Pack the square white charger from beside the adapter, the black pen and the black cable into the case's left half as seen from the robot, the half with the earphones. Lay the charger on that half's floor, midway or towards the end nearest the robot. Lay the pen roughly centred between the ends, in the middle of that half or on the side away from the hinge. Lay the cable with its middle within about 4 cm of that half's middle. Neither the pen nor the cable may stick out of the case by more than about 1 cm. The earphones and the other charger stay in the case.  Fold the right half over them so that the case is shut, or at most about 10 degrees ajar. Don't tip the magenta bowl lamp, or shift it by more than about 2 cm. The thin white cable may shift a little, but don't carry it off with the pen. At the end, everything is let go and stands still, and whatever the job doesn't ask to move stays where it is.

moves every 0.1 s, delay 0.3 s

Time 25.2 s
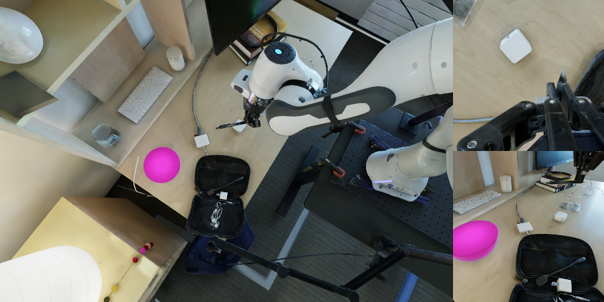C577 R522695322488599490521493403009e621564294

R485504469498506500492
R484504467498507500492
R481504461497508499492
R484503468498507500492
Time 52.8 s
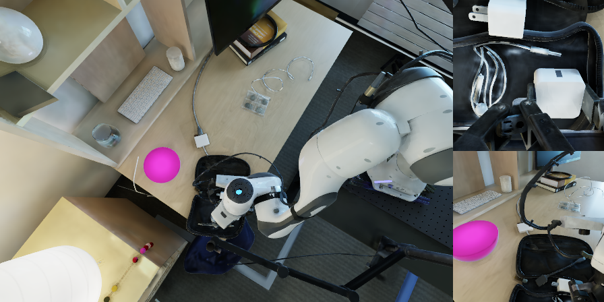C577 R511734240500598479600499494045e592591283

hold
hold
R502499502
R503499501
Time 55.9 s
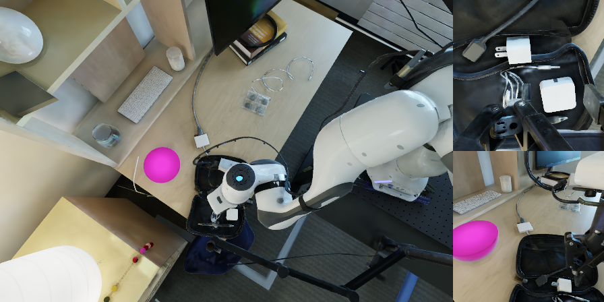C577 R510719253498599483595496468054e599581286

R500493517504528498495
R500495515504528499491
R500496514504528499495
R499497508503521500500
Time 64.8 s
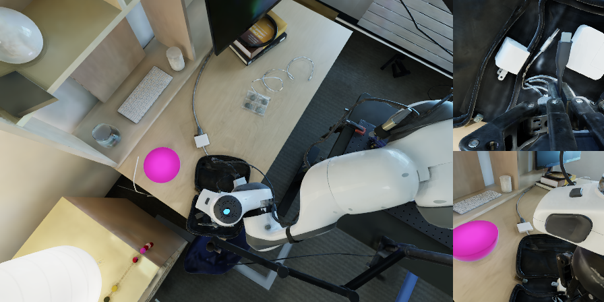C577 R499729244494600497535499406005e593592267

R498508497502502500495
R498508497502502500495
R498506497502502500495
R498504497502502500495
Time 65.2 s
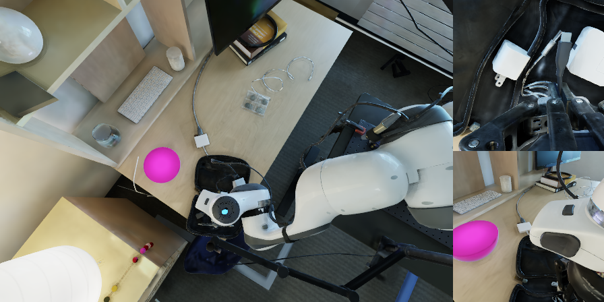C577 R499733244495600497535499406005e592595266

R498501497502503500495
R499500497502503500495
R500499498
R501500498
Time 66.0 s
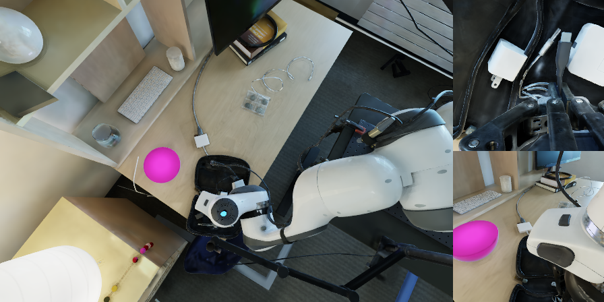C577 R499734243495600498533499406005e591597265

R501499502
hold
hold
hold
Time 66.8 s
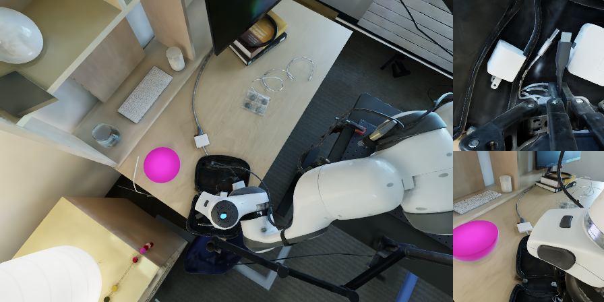C577 R499734243496600499533500405005e591597264

hold
hold
hold
hold
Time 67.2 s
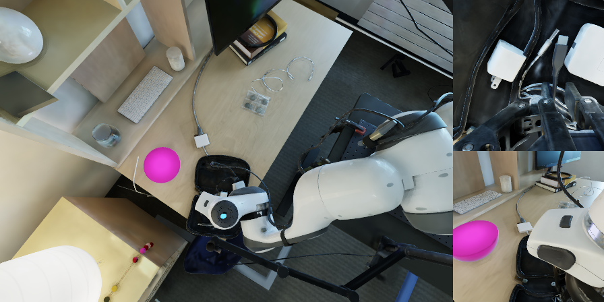C577 R499734243496600499533500405018e591597264

hold
hold
hold
hold
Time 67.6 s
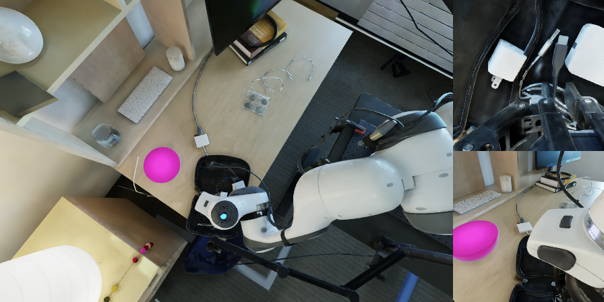C577 R499734243495600499533501406018e592596264

R501486500
R501472501
R503460506
R504451512499501500500
R507454525499505500500
R511462537500508499500
R514469545500510498500
R514480535500509498500
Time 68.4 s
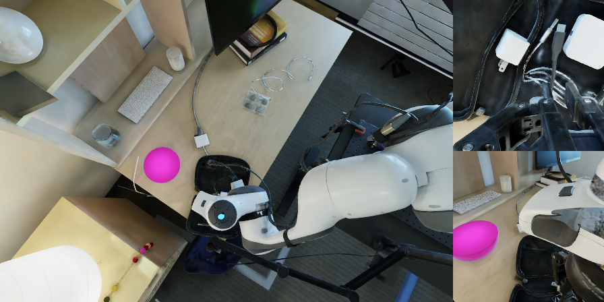C577 R496723245495600499532500405018e594591266

R513484535499510498500
R513487536499511499500
R512487540499513499500
R511488531499511499500
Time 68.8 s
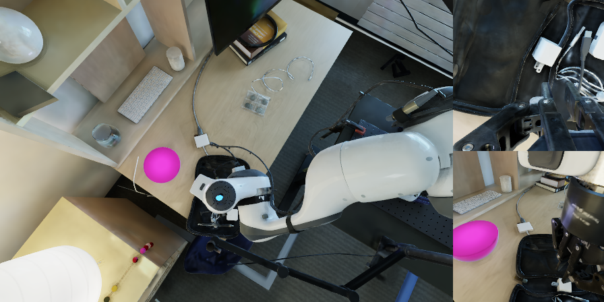C577 R497717256496600500526501403018e597586271

R511490532498512499510
R511492534498513498510
R511495537498514498508
R510495531498512498500
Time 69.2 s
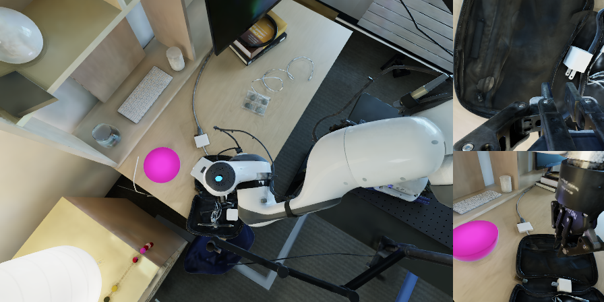C577 R497714269497600501517502401020e598584275

R509496527498511499509
R509496521498510499509
R508496518498509499507
R507496515498509500500
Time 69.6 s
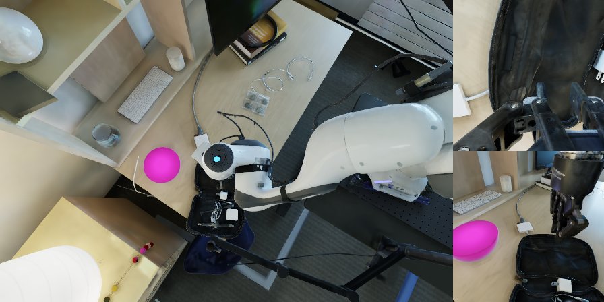C577 R498714281499600502507502400030e598583278

R506496512497508500500
R506496509497507500500
R506497508498506500500
R506496507498506500500
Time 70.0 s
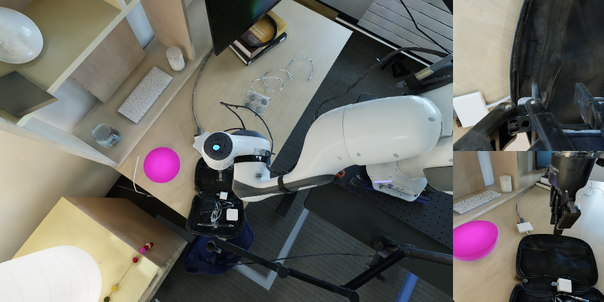C577 R499714287500600502501502400037e597583280

R506497506498506500500
R505497506498506500500
R505497504498506500500
R505497501498505500500
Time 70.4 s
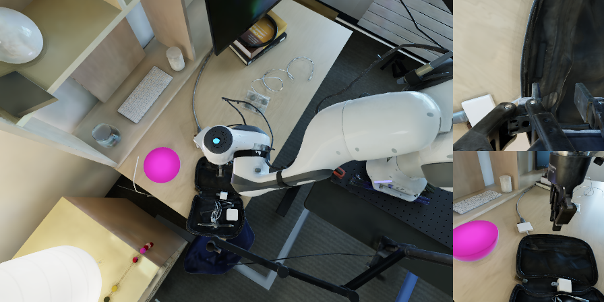C577 R499714290500600502499502400037e597583281

R504497499497504500500
R504497497497504500500
R504497497497504500500
R503497497498503500500
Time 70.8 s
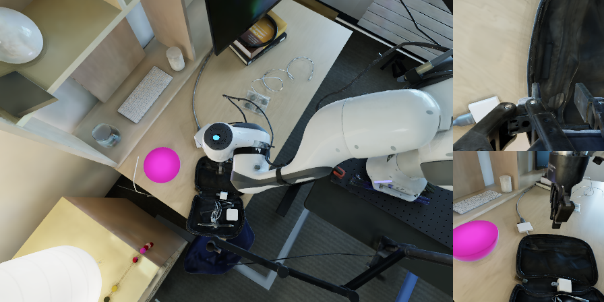C577 R499714292500600502497502400037e597583281

R503496498
R503496499
R503497499
R503498499
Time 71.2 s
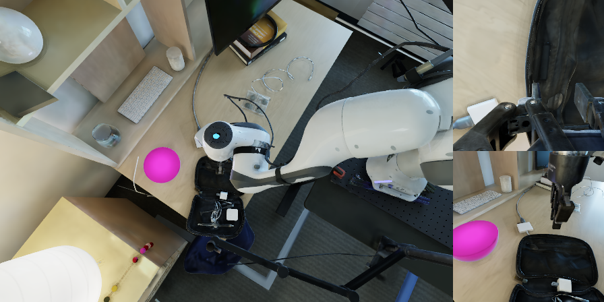C577 R499714291500600501495501400037e597583281

R503500499
R502501499
hold
hold
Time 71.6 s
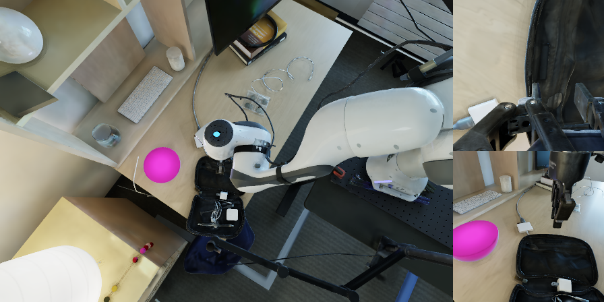C577 R500713291500600500494500400037e598582281

hold
hold
hold
hold
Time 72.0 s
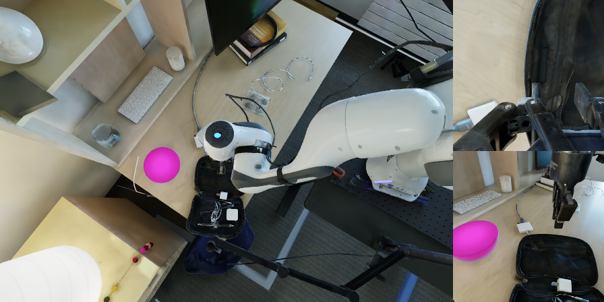C577 R501713291501600500494500400037e598582281

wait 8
R499513507
R500527514
R500530515
R500539518
R499544519
R498537516
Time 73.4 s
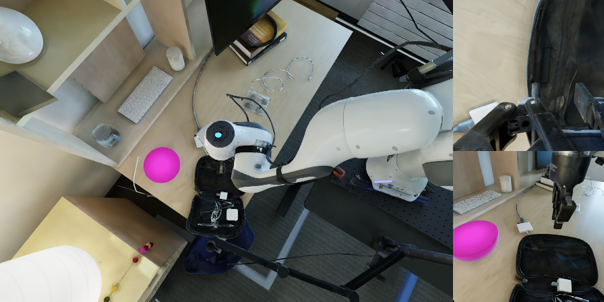C577 R501717293500600501493501400037e597584282

R496533511499497500500
R493529506498497501500
R492527501498498501500
R492528500
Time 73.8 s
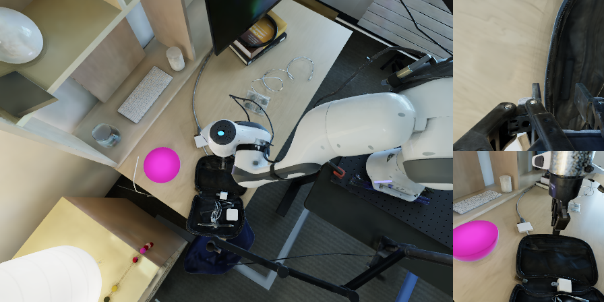C577 R503727298501600502493502400037e593589283

R492522499
R492516500
R492510500
R492506500
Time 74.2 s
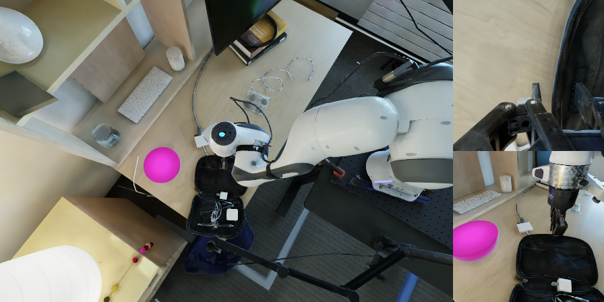C577 R503733299500600502493502400037e591592283

R493505500498498500463
R494505499498498500463
R496505500498498500466
R498505500499499500475
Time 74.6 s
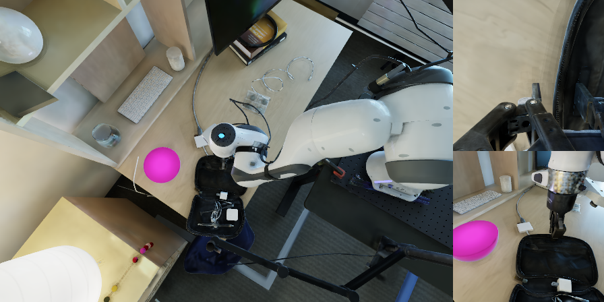C577 R502734299500600502493502400034e590594284

R499503500499499499485
R500501499500500499492
R500501499500500499492
R501501499500500499492
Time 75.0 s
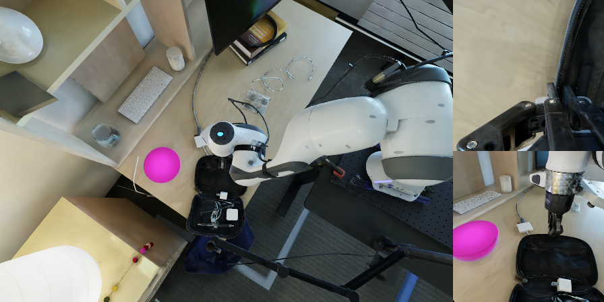C577 R501735299500600500495500400009e590595285

R502501500
R502501500
R502501500
R502501500
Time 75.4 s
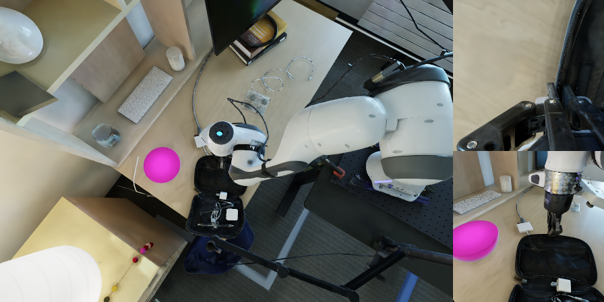C577 R500735299500600500495500400009e590595284

R502495501504501499492
R502489501509501499492
R502483502513501499492
R502478502516501499492
R503475502518500499492
R504474502518501499492
R505474502518501499492
R506474502518501499492
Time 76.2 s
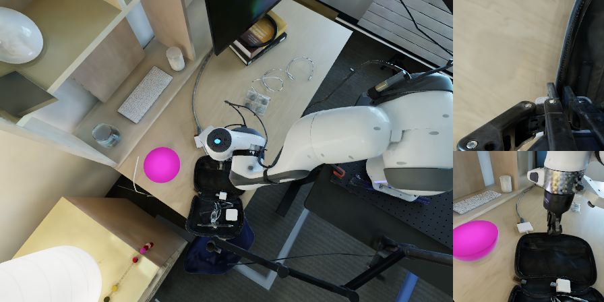C577 R499732299501599510496510401009e590594278

R506474502518501499492
R506474501518501499492
R506474501518501499492
R506475501519501499492
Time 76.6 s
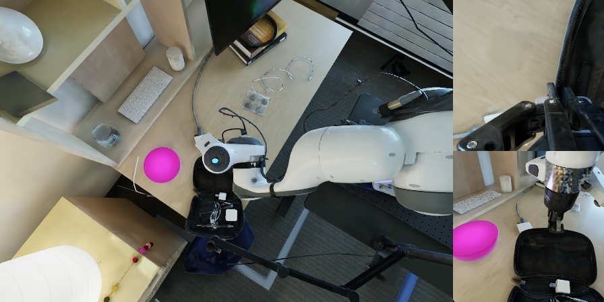C577 R499726298502597525496525403009e592593270

R505475500519500499492
R504475500519500499492
R503476500519500499492
R502477500519500499492
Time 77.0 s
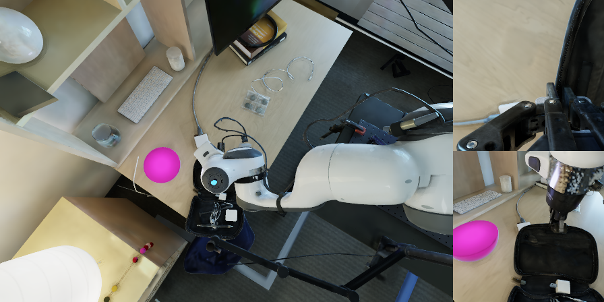C577 R500719296503592540496540408009e595592262

R501483502515500500492
R500488505510500500492
R500493507507499501492
R500495508505499501492
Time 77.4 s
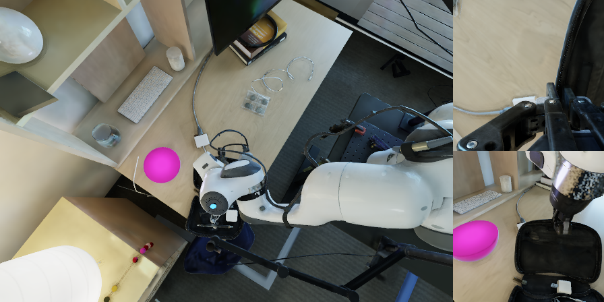C577 R500714294504585552496553415009e597592257

R501495508505500501492
R501495508505500501492
R501496507504500501492
R501497505503500501492
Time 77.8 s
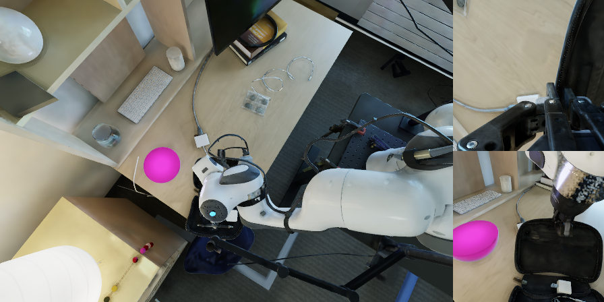C577 R500713294504584554496555416009e597593255

R501499503
R501500502
hold
hold
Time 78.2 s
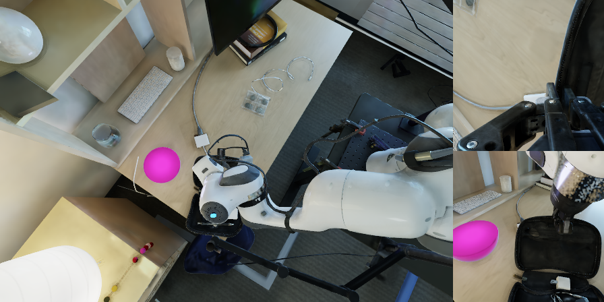C577 R500712295504582557496558418009e597593254

R501501500500500500522
R501501500500500500522
R501501499499500500521
R499499497499499500512
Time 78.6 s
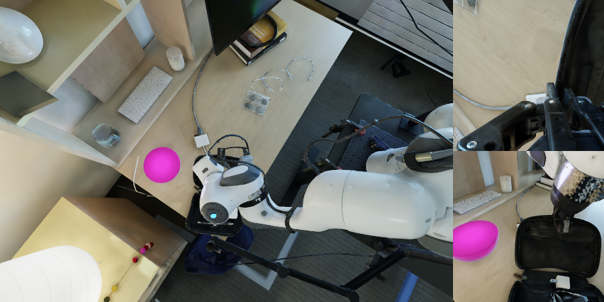C577 R500712296504581558496558419009e597593254

R497497495
R497496495
R497496496
R497496498
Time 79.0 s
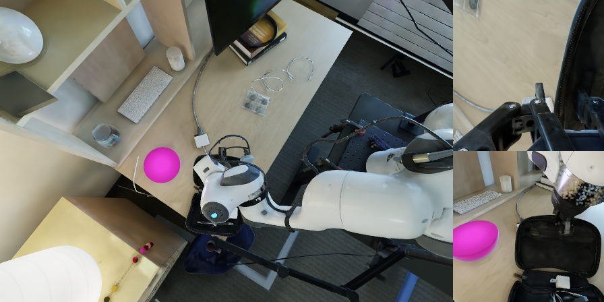C577 R501713297505581559496559419031e597593254

R498497499
R499498499
hold
hold
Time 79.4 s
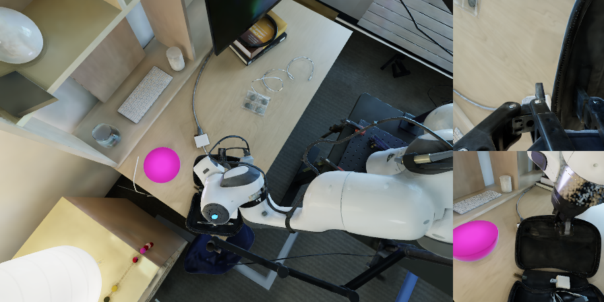C577 R500712296504581559496559419031e597593254

R501497499493500500518
R501493497487501501518
R503493498480501501527
R506495499475502501518
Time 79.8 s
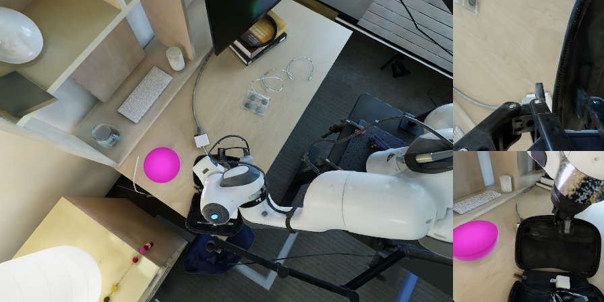C577 R500712296503581558496558419033e598592255

R509497500473502501519
R510500500472501502510
R511502499471501502519
R511503498471501502511
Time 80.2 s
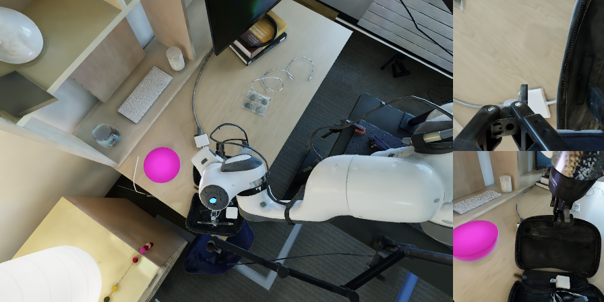C577 R499710297502591542495542409060e598587262

R511503497472500502514
R510503497472500502506
R509504497472500502500
R508504497472501502500
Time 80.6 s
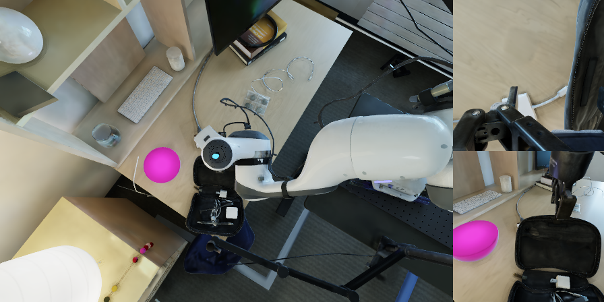C577 R501710298501599515494515401079e599582275

R507505497473501502500
R507505496473501502500
R508505494472500501500
R507504493472500501500
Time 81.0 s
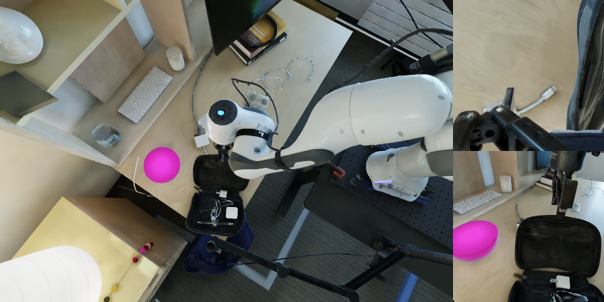C577 R502711300499599489494488401084e600581287

R504504493471500501500
R501505492471500502500
R498507491471499502500
R496508491471499502500
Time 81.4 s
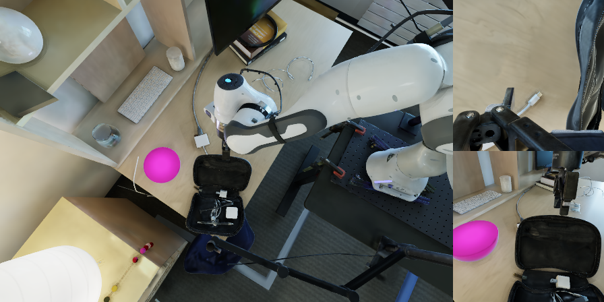C577 R505711300497593463495463407084e600582298

R495508489471499502500
R493507489471500503500
R492507487477500502491
R491508486484501502491
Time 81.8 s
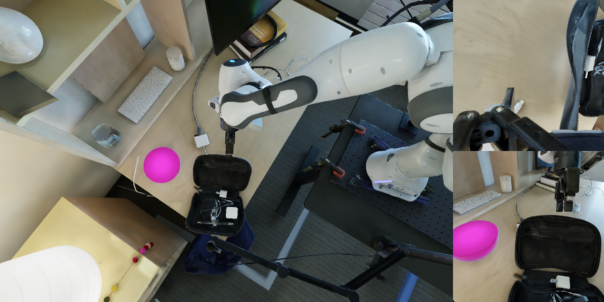C577 R507712299497580440497440420084e599586307

R491506485489501501493
R491504483492500500491
R493503484494500500491
R493503486495501500493
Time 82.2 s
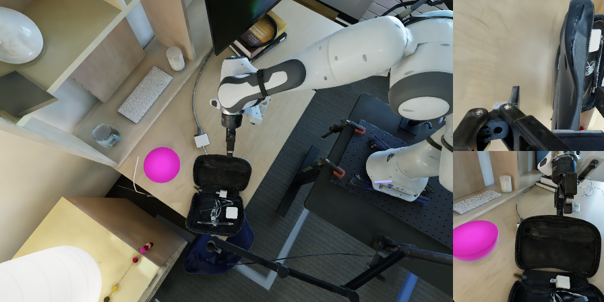C577 R507714297496570428498428430074e598592314

R494504487495501500500
R495505490496502500500
R495505493496502500500
R496504495497502500500
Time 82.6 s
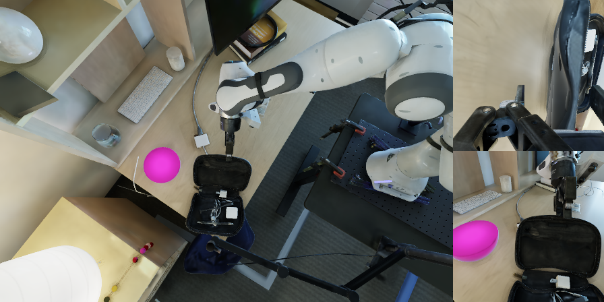C577 R506714294496568427499427432065e597593314

R496504495497502500500
R496504496497502500500
R496504496497502500500
R497504496
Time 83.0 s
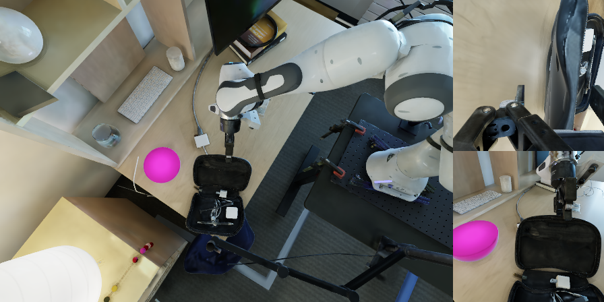C577 R506715293496568426499426432065e597593314

R497503498
R497501499
R497500500
hold
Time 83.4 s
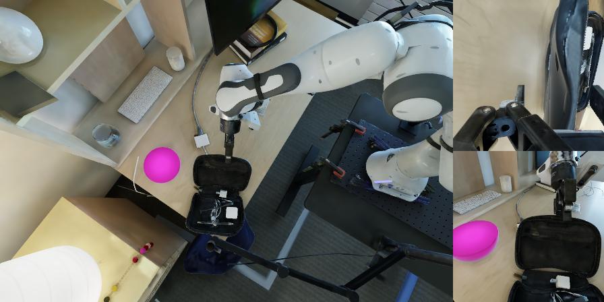C577 R506716292495566425498425434065e596594314

hold
hold
hold
R502499499
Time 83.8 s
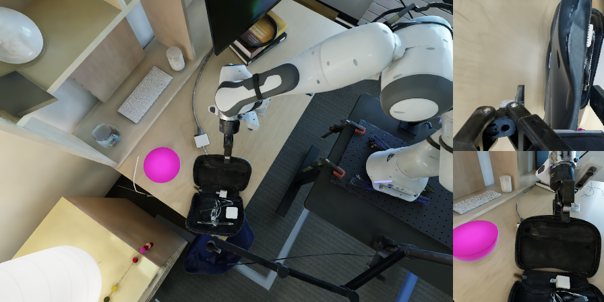C577 R505716292495566425498425434065e596595314

R502499499
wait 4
R501500500500500499460
R501500500500500499460
R501500501500500499460
R500500501501500500460
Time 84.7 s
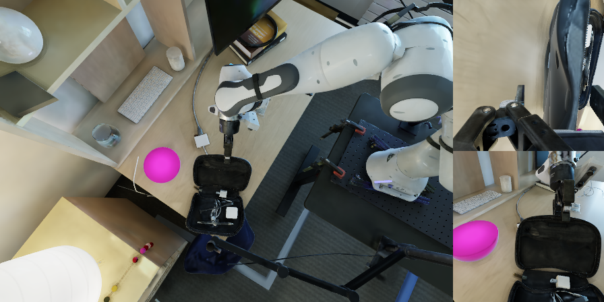C577 R505716292495565425498424435063e596595314

R500500501501500500460
R500500501501500500465
R500500501501500500470
R500500501501500500470
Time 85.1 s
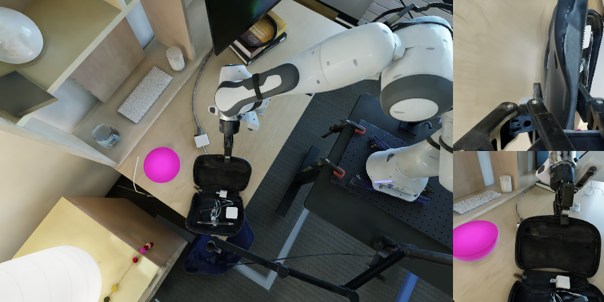C577 R505716291495565424498424435030e596595314

R500500501501500500470
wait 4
R500496499505500499490
R500491496509500499490
R500488493513500499490
R502485491515500498490
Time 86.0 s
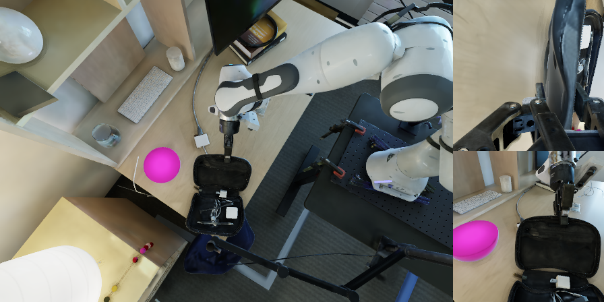C577 R505716291495565425498424435030e596594313

R505485490516500498490
R507486490516500498490
R509487491516500498490
R510487491516500498490
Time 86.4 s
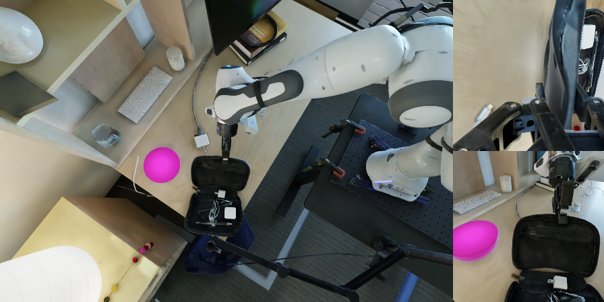C577 R503712289496574433498433426030e597590308

R510488491515500498490
R510489490515500498490
R510490490515500498490
R510490490515500498490
